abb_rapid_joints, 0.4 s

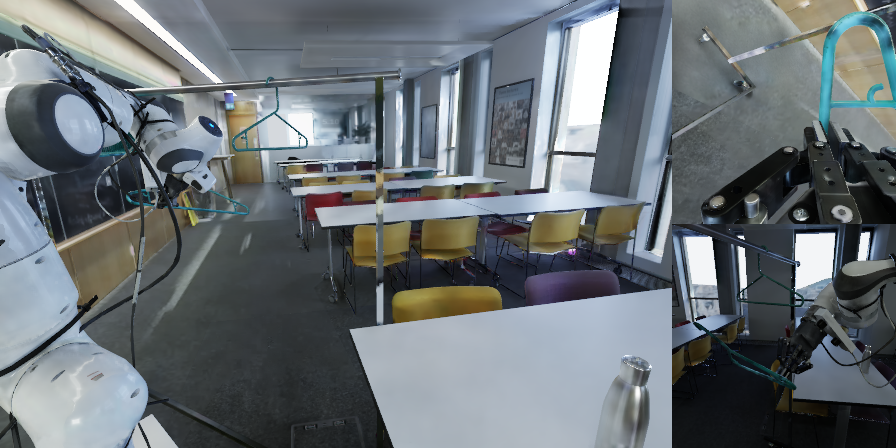R joints 12 -10 30 -114 59 122 24, 345 528 500, -17 76 -63, 21 65 73, 8. Camera -33 -526 670, 72 65 -25, 66 -75 -4
MoveAbsJ [11.9,-10.1,29.7,-114.4,59.4,121.6,23.9], vmax, fine, tool0;
g_MoveTo 8.0;

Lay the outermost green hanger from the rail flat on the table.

MoveAbsJ [5.4,-16.9,25.5,-125.9,47.1,119.3,28.0], vmax, fine, tool0;
g_MoveTo 0.0;
